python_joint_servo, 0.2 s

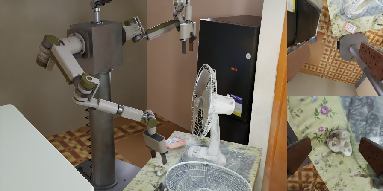R joints -33 76 -58 72 53 -26, 501 -93 75, 9 25 -97, 96 -30 1, 83. L joints -30 38 -106 -114 108 -56, 411 375 598, 2 2 -100, -2 -100 -2, 84. Camera 1333 -1477 1042, -53 78 -34, 83 56 0
right.servo_j([-0.567, 1.331, -1.018, 1.265, 0.934, -0.461])
right.gripper.move(0.083)
left.servo_j([-0.530, 0.655, -1.850, -1.983, 1.877, -0.973])
left.gripper.move(0.084)

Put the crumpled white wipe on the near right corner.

right.servo_j([-0.561, 1.294, -1.017, 1.298, 0.943, -0.513])
right.gripper.move(0.084)
